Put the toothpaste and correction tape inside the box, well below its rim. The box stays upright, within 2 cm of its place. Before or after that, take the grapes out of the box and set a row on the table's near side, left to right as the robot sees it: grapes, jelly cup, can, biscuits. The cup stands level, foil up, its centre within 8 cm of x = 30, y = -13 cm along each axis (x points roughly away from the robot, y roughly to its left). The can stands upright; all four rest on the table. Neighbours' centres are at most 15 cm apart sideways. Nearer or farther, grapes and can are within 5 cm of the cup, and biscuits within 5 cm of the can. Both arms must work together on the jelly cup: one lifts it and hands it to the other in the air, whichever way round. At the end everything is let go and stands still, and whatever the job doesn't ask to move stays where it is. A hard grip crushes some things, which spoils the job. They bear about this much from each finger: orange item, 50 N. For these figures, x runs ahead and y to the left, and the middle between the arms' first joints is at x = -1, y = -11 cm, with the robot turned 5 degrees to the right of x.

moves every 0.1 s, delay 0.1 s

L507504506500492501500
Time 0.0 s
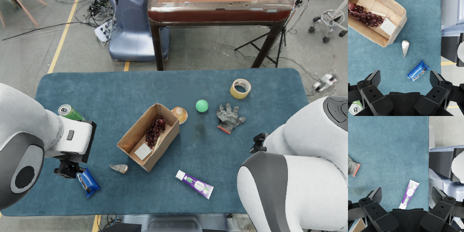C566 R554641271499600494494494400085e547552158 L431639281501600500493500400085e422553163

L513508512501483502500
L525515523501470503500
L534522531501460504500
L539529537501454504500
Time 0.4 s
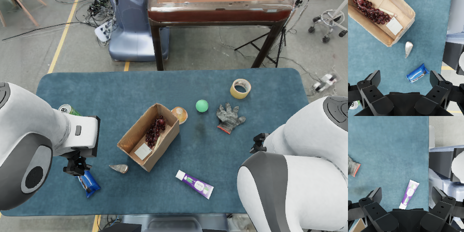C566 R554641271499600494494494400085e547552158 L435639284499600503511503401085e424552165

L541532541501451503500
L542532544502449502500
L542531545502448501500
L543530545503448500500
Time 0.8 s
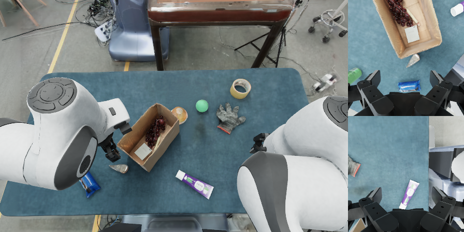C566 R554641271499600494494494400085e547552158 L446647294492600505557509418085e431548178

L543529545504449500500
L541530545506449501500
L540530545506449501500
L538530542507451501500
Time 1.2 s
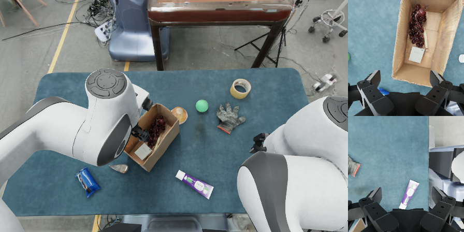C566 R554641271499600494494494400085e547552158 L459654305487599507590514459085e435546195

L537531541507453500500
L532529536507459499491
L527528531506464499491
L519525524505471498485
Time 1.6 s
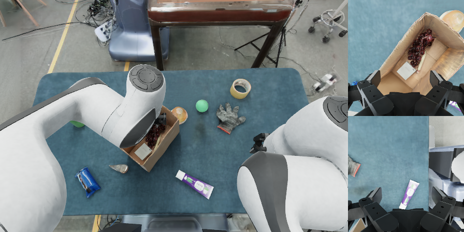C566 R554641271499600494494494400085e547552158 L470662316482598509598518510077e435547213

L513522518504477499494
L508515512502486499494
L506509507501492499500
L505505505501496500500
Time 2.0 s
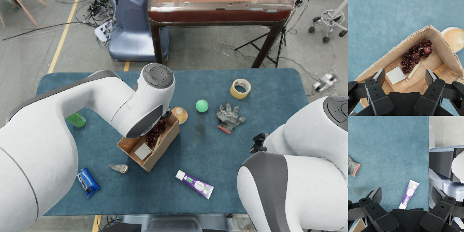C566 R554641271499600494494494400085e547552158 L472667319481598508595516527070e433548222

L503503504
L503503503
L503504502
L503504501
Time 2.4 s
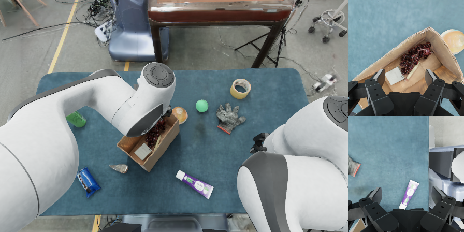C566 R554641271499600494494494400085e547552158 L472667320481598508594516529070e433548223

L503504501
L502503501
L501502501
hold
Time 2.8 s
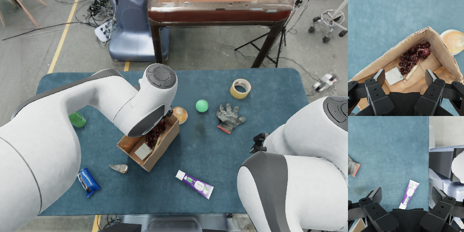C566 R554641271499600494494494400085e547552158 L473668320481598508594516530070e433549224

hold
hold
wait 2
L499511500
L499522500
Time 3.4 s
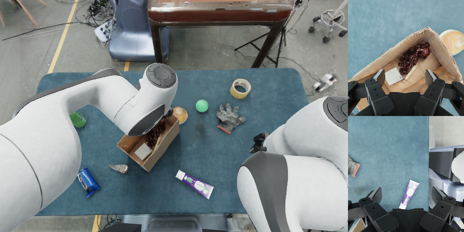C566 R554641271499600494494494400085e547552158 L473668320481598508594516530070e433549225

L499535500
L500546499499499498500
L499550498
L499550498
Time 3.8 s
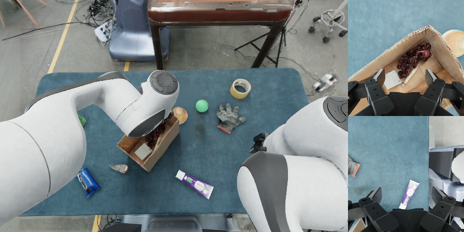C566 R554641271499600494494494400085e547552158 L473677321480598509594517530070e431552231

L499546498
L499542499
L499538499
L499536499
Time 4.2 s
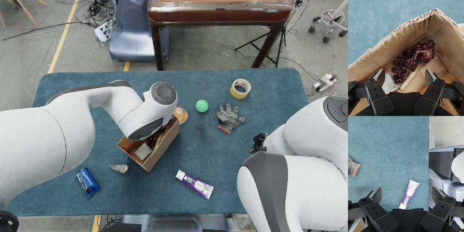C566 R554641271499600494494494400085e547552158 L473689320481598507594516530070e430556240

L499534500
L499533501
L499529502
L500526503
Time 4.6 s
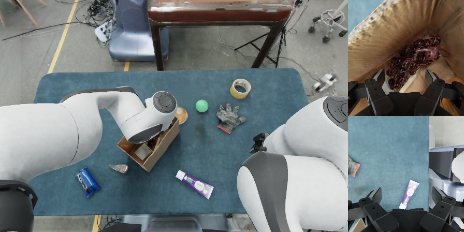C566 R554641271499600494494494400085e547552158 L473700319481598507594516530070e430560247

L500517504
L500509505
L500503505
L499499505
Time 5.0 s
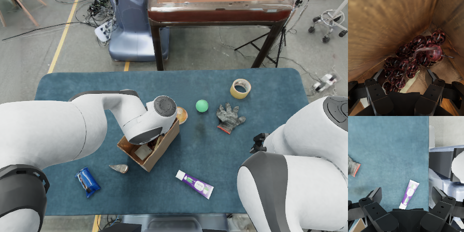C566 R554641271499600494494494400085e547552158 L473705319481598507594516530070e431562250

L499499504
L499499501
hold
hold
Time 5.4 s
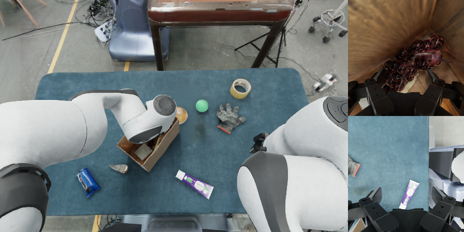C566 R554641271499600494494494400085e547552158 L473705320481598508594515531070e431563250

hold
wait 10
L499499499500500501460
L499499500500500501460
L499499500500500500460
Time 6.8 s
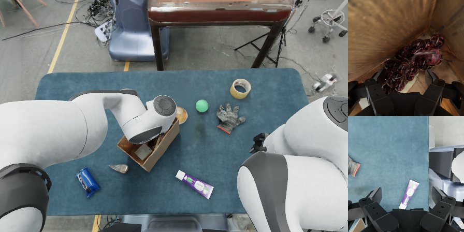C566 R554641271499600494494494400085e547552158 L473705320481598507594516531054e431563250

L499499500500500500460
L501502499500500500460
L501502499500500500460
L501501500500500500460
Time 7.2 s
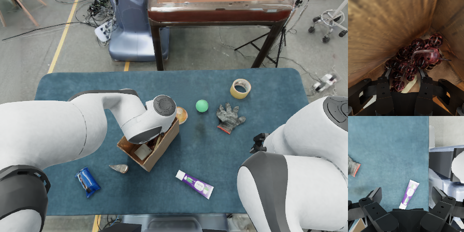C566 R554641271499600494494494400085e547552158 L472704320481598508594516531042e431562249

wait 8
L498492496
L496482491
L494470487
L492458483
L492445482
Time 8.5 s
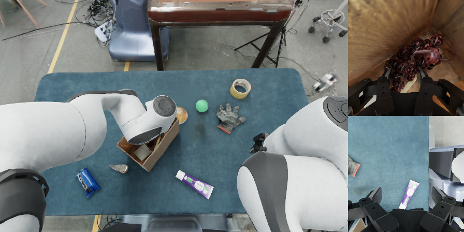C566 R554641271499600494494494400085e547552158 L473703319481598508594515532042e432560247

L490438482
L488434481
L487435480499502503490
L487437479499502503490
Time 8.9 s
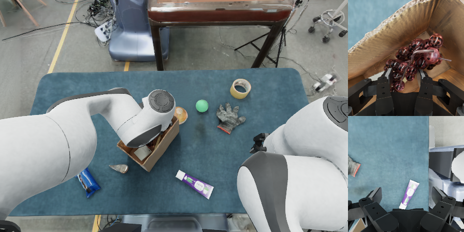C566 R554641271499600494494494400085e547552158 L473688316483598509594514533042e432553235

L488439479499502502490
L489439478498502502490
L489439478498502502490
L498443463498503502490
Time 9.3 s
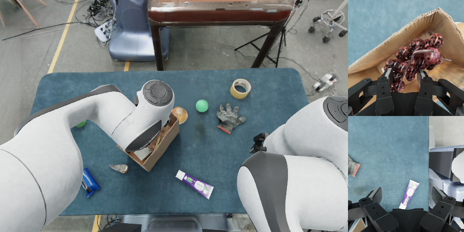C566 R554641271499600494494494400085e547552158 L472671313482598509593514533042e434548218

L508449447498504501490
L520464427498505501490
L527477414499506502490
L529489408500506502490
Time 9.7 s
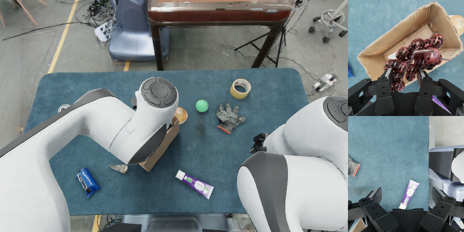C566 R554641271499600494494494400085e547552158 L476658301483598508594514532042e436546200

L528497407500505502490
L520514414500504502490
L514528420500503502490
L498551444500503502490
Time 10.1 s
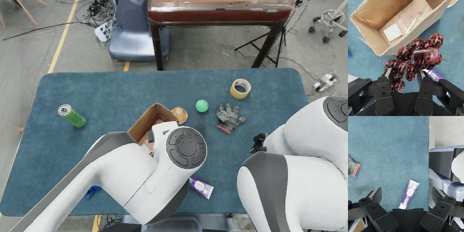C566 R554641271499600494494494400085e547552158 L487659275482598509595515526042e435547182

L487569466500503501490
L475577491499503500490
L470581506497502499490
L473574514496502500490
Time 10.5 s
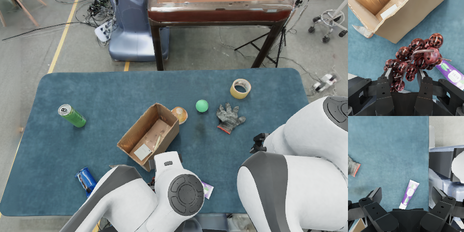C566 R554641271499600494494494400085e547552158 L482679266481597515596516523042e437548183

L480568515494501499490
L493556509493501498490
L502546504493500496490
L509534501494500496490
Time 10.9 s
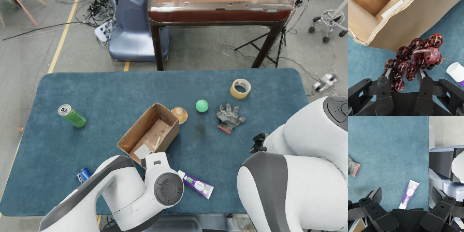C566 R554641271499600494494494400085e547552158 L473696270479597514596518521042e440547203

L512525501495499496490
L513517502496499497490
L511512504497500498490
L506509505
